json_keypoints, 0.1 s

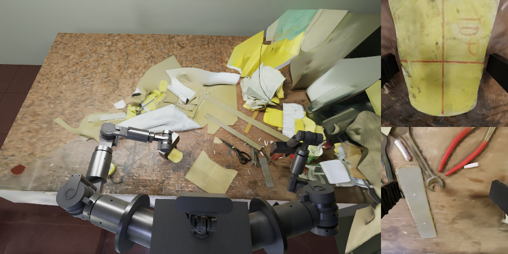R 422 -532 93, 2 2 -100, 0 -100 -2, 96. L 447 188 12, 0 0 -100, 86 -52 0, 96. Camera -116 38 1419, 48 1 -88, 3 -100 0
{"right": {"points": [419.4, -533.9, 212.8, 422.1, -473.8, 94.0, 421.8, -589.6, 91.8]}, "left": {"points": [446.9, 187.7, 132.1, 496.6, 157.8, 12.2, 397.5, 217.5, 12.0]}}

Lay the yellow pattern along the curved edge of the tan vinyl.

{"left": {"points": [446.9, 187.4, 132.4, 495.3, 158.2, 12.4, 398.8, 216.6, 12.3]}}
